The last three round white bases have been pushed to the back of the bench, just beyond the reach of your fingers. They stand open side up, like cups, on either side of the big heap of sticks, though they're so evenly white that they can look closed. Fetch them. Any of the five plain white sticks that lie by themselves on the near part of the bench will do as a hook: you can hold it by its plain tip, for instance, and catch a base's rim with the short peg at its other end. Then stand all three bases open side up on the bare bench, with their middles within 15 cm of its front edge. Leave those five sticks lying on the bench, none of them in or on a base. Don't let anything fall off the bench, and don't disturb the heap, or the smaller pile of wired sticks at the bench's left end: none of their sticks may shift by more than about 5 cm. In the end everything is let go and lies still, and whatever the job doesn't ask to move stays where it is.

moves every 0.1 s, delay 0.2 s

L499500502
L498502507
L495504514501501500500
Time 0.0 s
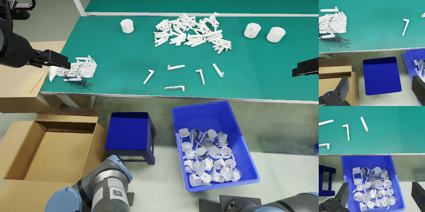C561 R597584320502587549600501494088 L418588337507588548599499489088

L492506522502501500500
L490509529503502500500
L490512537504502500500
L490516543505503500500
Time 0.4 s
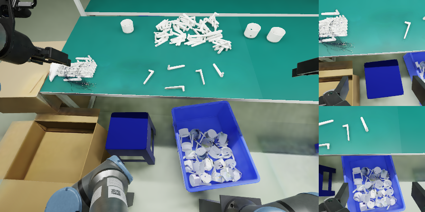C561 R597584320502587549600501494088 L416589342507587549599499488088

L491519548505503500500
L493523551505503500500
L496527554505503499500
L499532556506504499500
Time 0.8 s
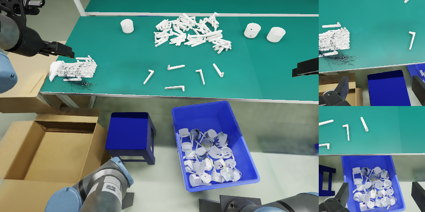C561 R597584320502587549600501494088 L412595358508584554599500484088

L503536557506504499500
L507541557507504499500
L512544555507504498500
L517548552507505498500
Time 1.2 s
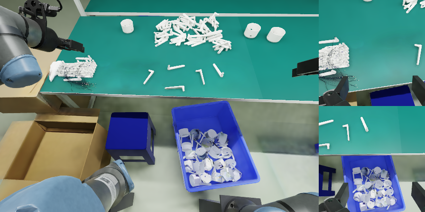C561 R597584320502587549600501494088 L412606379512579560598501480088

L523551549507506498500
L528554544507506498500
L533555539507506498500
L537556532507506498500
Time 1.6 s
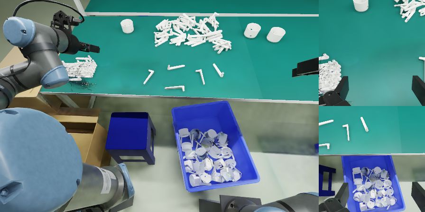C561 R597584320502587549600501494088 L418623398517573566596501474088

L540557526507506497500
L542557519507506497500
L544556513506506497500
L545553506506506497500
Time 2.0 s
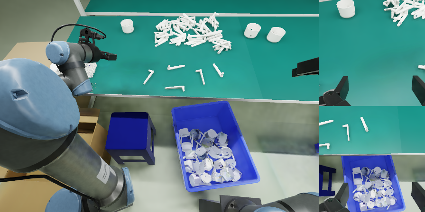C561 R597584320502587549600501494088 L432643410524565572594502466088

L545551500506506497500
L543548495506506497500
L542545491505505497500
L539540488504505497500
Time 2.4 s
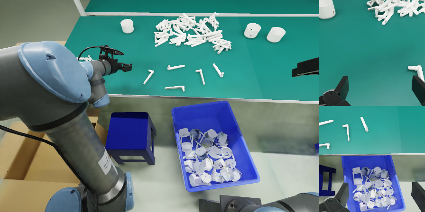C561 R597584320502587549600501494088 L448662412532558575591501460088

L537536485504505497500
L533532484503505497500
L529528484503504497500
L524523486502503498500
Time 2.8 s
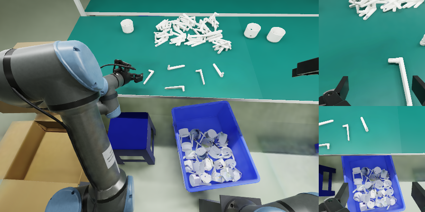C561 R597584320502587549600501494088 L462676408539553576589501454088

L519518487502503498500
L514513490
L508509493
L504505497
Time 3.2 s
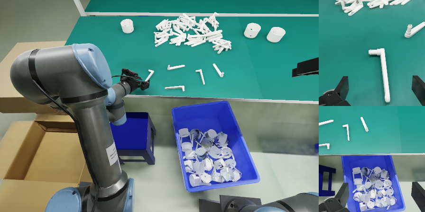C561 R597584320502587549600501494088 L470683403543549576587500450088

L501502499
hold
hold
hold
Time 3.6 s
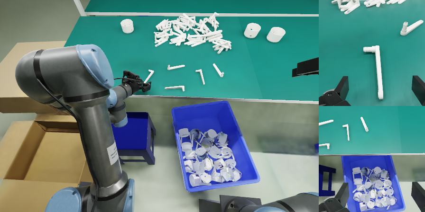C561 R597584320502587549600501494088 L472685402544549575586500450088

R499500502
R498501508
R496503517501500500500
R493505527503499500500
R491508535504499500500
R489512542503499499500
R487515549503499499500
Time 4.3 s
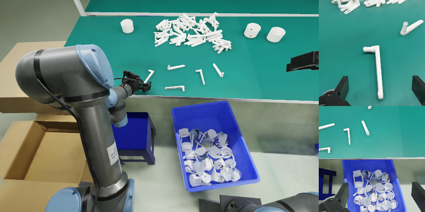C561 R596585327502586551600501494088 L472685402544549575586500450088

R484518554504498499500
R482522558506498500500
R481527560506498499500
R480532561506498499500
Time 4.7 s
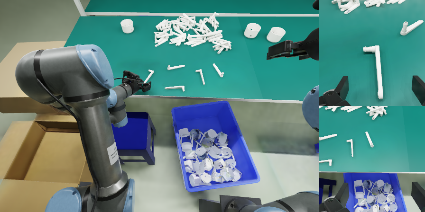C561 R591591345502583556600501496088 L472685402544549575586500450088

R478536561506498499500
R477541560506498500500
R477545558507498500500
R477549555507498500500
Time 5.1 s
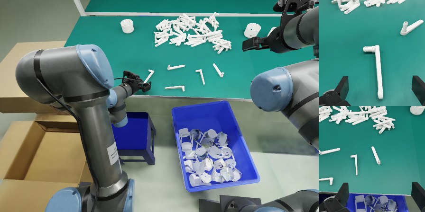C561 R583602367501578562600500498088 L472685402544549575586500450088

R477552551507499499500
R478554546507499499500
R479557540507498499500
R480558534507498500500
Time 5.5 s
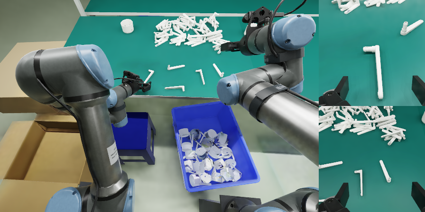C561 R575620387500572569600500500088 L472685402544549575586500450088

R481559529507498500500
R483559523507499500500
R485558517507499500500
R487556511506499500500
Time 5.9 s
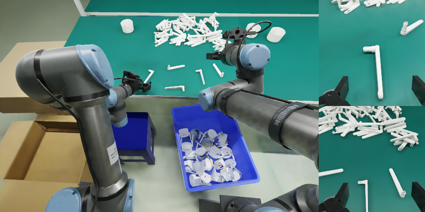C561 R568640400498565576600500502088 L472685402544549575586500450088

R489554506506498500500
R491551502506498500500
R492548498506499500500
R494543495505499500500
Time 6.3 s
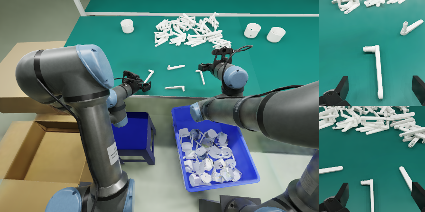C561 R563660404497558581600500504088 L472685402544549575586500450088

R496539493505499500500
R498534492504499500500
R498530492504500500500
R498524492
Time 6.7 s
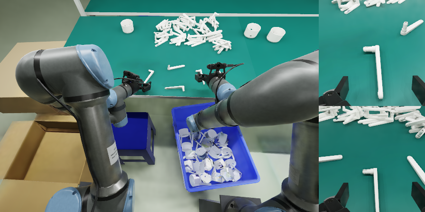C561 R561675402496552585600500505088 L472685402544549575586500450088

R499520492502500500500
R500514494502499501500
R500509496
R500504498
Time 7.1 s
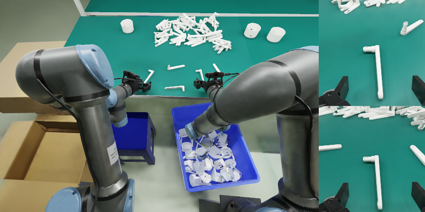C561 R561684400496549587600500505088 L472685402544549575586500450088

R500502499
hold
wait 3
R500502501500500500460 L500501501501500500460
R500503502500500500460 L501503501501500500460
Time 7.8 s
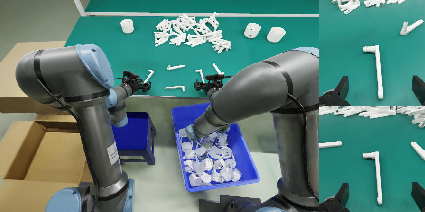C561 R561685399495548587600500506088 L472685402544549575586500450088

R500503504500500500460 L502503502500500500460
R500502504500500500462 L502502502500500500461
R500502503500500500478 L501502502500500500476
R500503502500500500486 L501501502501500500487
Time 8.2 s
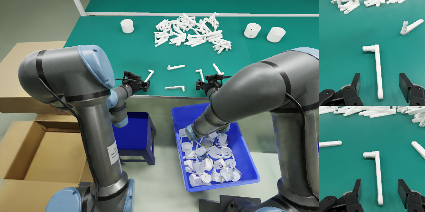C561 R561686400495548587600500506051 L472686402544549575586500450052

R500502502 L501502501
R500501502 L501501502
R501501502 L500502502
R501502503 L501502502
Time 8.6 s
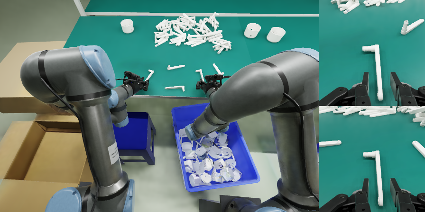C561 R561687400495548587600500506033 L473687402544548576586500450033

R501502503 L501502501
R500502503 L501501501
R500503502 L501502502
R500503502 L501502502
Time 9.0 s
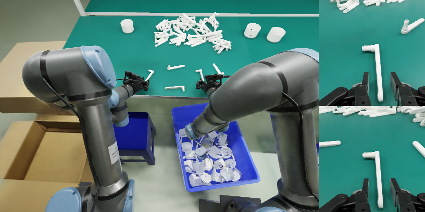C561 R561687401495548587600500506033 L473687403544548576586500450033

R500502502 L501502502
R500501502
hold
hold
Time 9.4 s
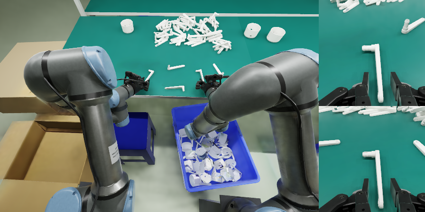C561 R561688402495548587600500506033 L473688404544548576586500450033

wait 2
R501500500500501500467 L500500500500500500468
R501500500500501500467 L500500500500500500468
R500500500500501500468 L500500500500500500468
R499500500500500500484 L500500500500500500483
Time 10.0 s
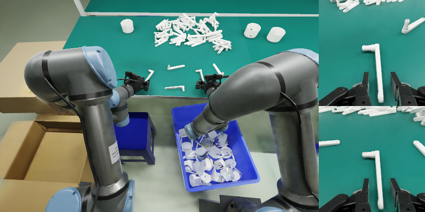C561 R561688402495548587600500505024 L473688404544548576586500450025

R499500500500500500494 L500500500500500500495
R500500500500500500495 L500500500500500500495
R500500500500500500495 L500500500500500500495
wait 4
R500494500 L500494500
R500488500 L500488500
R500483500500496493495 L499484503496496494495
R500482500501492485495 L498484506492492488495
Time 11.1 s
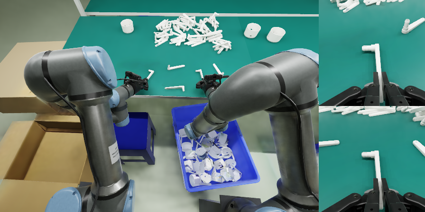C561 R561688402495548587600500505006 L473687404544548576586500450006

R500482500501489480495 L497485509490489483495
R501482500501489480495 L497484510491489483495
R500482500501490483495 L496485510492490485495
R500482500501492485495 L497484509493492487495
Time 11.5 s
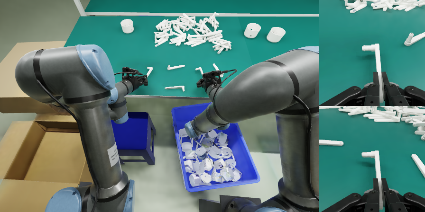C561 R561682402496549587597482515006 L473682406544549575590482459006

R500482500501493487495 L496485509494493489495
R501482500501492485495 L497485509493492487495
R501483500501490483495 L497485510491490485495
R501483499501489481495 L497484510490489483495
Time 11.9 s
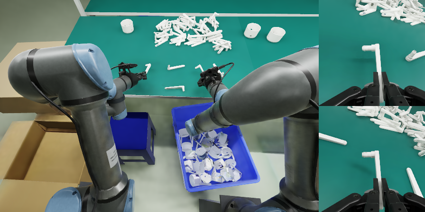C561 R561676402496549587590464525006 L472678409544549576589464471006

R500482499501489481495 L496484509491489483495
R500482500501489480495 L496484509491489483495
R500482500501489481495 L497485509491490483495
R500483500501489481495 L497484510490490483495
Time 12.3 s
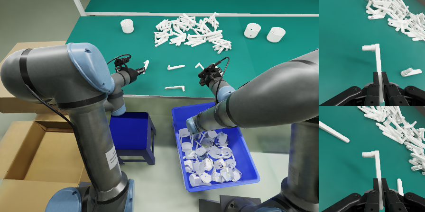C561 R561670402495549587575444535006 L471673412544549576582444489006

R500482499502489481495 L497485509490489484495
R501482500502489480495 L497484509490489484495
R501482500501490480495 L497484509491489484495
R500482500501491483495 L497484509492491485495
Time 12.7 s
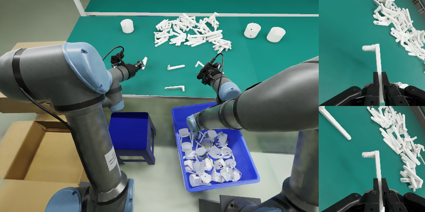C561 R561664402495549587553427544006 L470668416544549575568427508006

R500482500501492486495 L496484509493492487495
R500482500501492487495 L496484509494493488495
R501482500501492485495 L497484509493491487495
R501482500501490482495 L497485509491490485495
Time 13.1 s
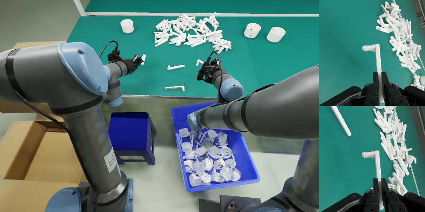C561 R561658402495549587531418548006 L469663419544549575552418523006

R500482500501489481495 L497485510490489484495
R500481500501489480495 L497484509491489483495
R500487500501494488495 L497489506495493489495
R500493500501497495495 L498494502498497495495
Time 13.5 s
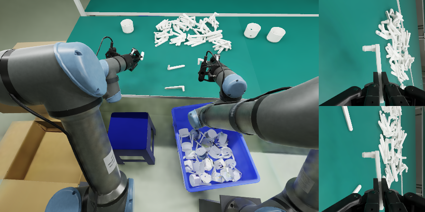C561 R561653402495549587506413550006 L468658422544549575532413538006

L499498500
hold
L500498500
L500498500
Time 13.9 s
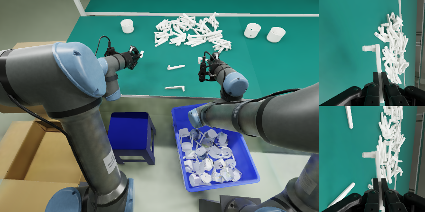C561 R561650402495549587497413549006 L467657423544549576524413542006

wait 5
R502499503
R505499511500502500495
R510500523500503500495
R515502534500505500495
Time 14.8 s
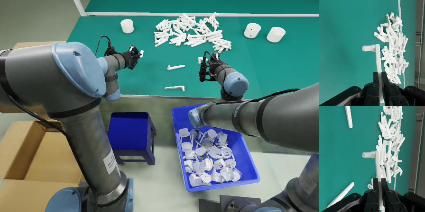C561 R561650402495549587497413549006 L467656423544548576524412542006

R523503545500506500495
R529502553500507500495
R538503560500508500495
R547503565500509500495
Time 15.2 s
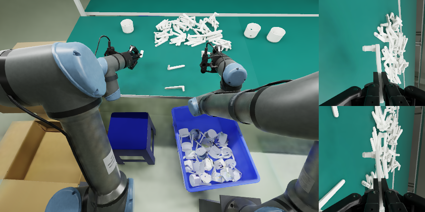C561 R567649416501548588501412548006 L467656423544548576524412542006

R556504568500510500495
R566504568500510500495
R574505565500511500495
R582505562500511500495
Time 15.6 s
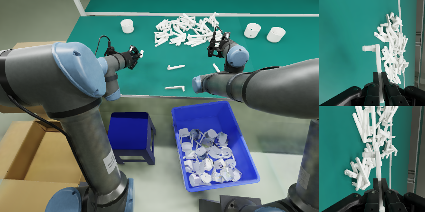C561 R585649439511548587506412547006 L467656423544548576524412542006

R589506557500512499495
R595507550500512499495
R598507541500512500495
R600508532500511500495
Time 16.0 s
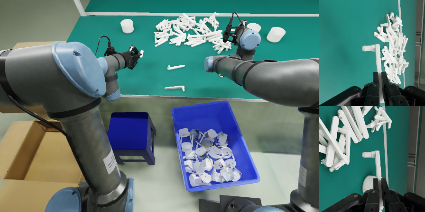C561 R616650462524547585513412545006 L467656423544548576524412542006

R599508524500510500495
R597508516500510500495
R591508508500510500495
R584508502500509500495
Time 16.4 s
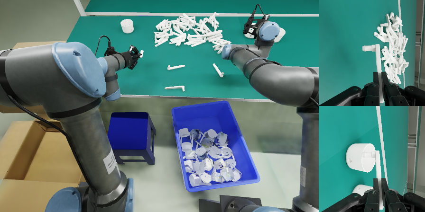C561 R652652474536546581518411542006 L467656423544548576524412542006

R575507498500508500495
R564507495500506500495
R552506493500505500495
R538506493500504500495
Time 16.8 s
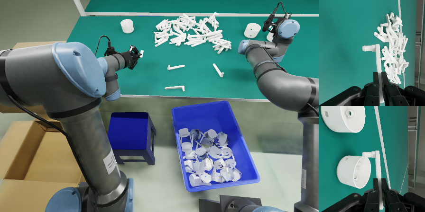C561 R682653474544546577523411539006 L467656423544548576524412542006

R523506496
R510505498
R502504500
R499504500
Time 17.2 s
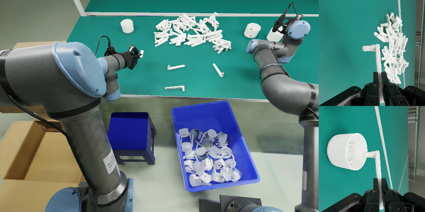C561 R695654472548545575525411538006 L467656423544548576524412542006

R499503500
R499503500
R499503500
hold
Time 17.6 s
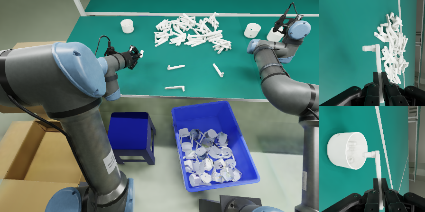C561 R696654472548545575525411538006 L467656423544548576524412542006

hold
R500507501 L498500506
R501513503 L496499511500499500495
R501515503 L495500514
R501514502 L495502513500498500495
